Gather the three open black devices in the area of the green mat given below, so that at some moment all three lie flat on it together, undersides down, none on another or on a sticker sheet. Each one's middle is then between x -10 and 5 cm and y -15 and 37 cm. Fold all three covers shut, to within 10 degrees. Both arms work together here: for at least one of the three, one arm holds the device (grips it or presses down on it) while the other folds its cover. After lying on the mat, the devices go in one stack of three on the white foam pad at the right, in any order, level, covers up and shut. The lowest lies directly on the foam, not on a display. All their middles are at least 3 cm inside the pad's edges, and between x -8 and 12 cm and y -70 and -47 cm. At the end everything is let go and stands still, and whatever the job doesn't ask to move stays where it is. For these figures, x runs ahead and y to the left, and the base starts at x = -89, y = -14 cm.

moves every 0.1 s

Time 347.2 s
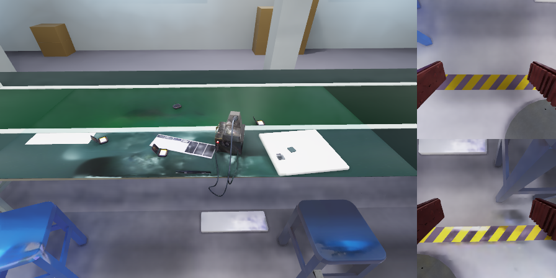C539 R601736315500589545600499500092e606647190 L402742293502590543600497502092e396642174 E500538

R504495493501498499477 L503495504503501499477 B500500501
R510490485503496498477 L508491509505503497477
R518481472504493497491 L512482515509505495491
R523474463505491496500 L515474521512506493500
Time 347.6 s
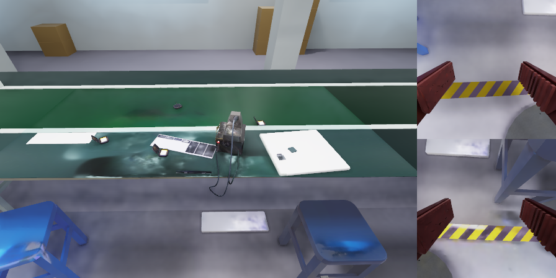C539 R604729308498587550600497508071e613643181 L405736298509585552600491496071e393641173 E500538

R526470461506489495500 L515470523512507492500
R525467461506488495500 L514467524512507493500
R524466465505488496500 L512466524511507493500
R523466468504488497500 L511467522509508493500
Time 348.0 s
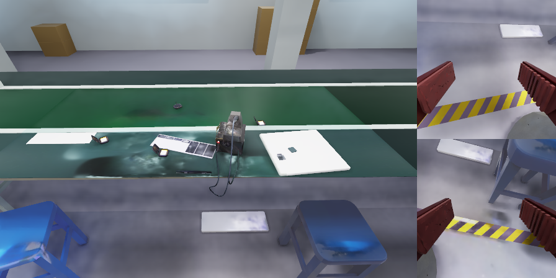C539 R613715293494582556597491524070e631629163 L411722308524574563597482484071e381638174 E500538

R521465474503488497500 L507467521507508495500
R519465477502488497500 L506466521506508495500
R518465482502488497500 L504466520505508496500
R517465485502488497500 L502466518504508496500
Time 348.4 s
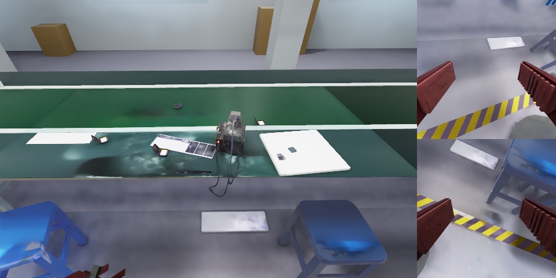C539 R620700284486581558591487540070e651609157 L414707317537566566593477471071e364634181 E500538

R514464489501488497500 L501466517503508497500
R513465492500488497500 L499467517502508498500
R512465496499488497500 L498467516501508499500
R511464499499488497500 L497466515501508500500
